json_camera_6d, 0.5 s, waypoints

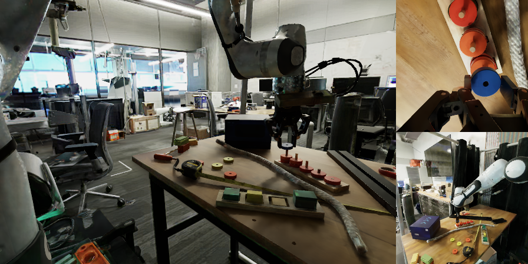R 287 39 671, 11 95 29, -99 10 7, 36. Camera 259, -2 -98 -21
{"arm": {"position": [0.287, 0.039, 0.671], "rotation": [-0.041, 0.300, -0.953, -0.993, 0.096, 0.073], "gripper": 0.036}}

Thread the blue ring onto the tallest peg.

{"arm": {"position": [0.285, 0.059, 0.674], "rotation": [-0.041, 0.298, -0.954, -0.993, 0.096, 0.073], "gripper": 0.000}}
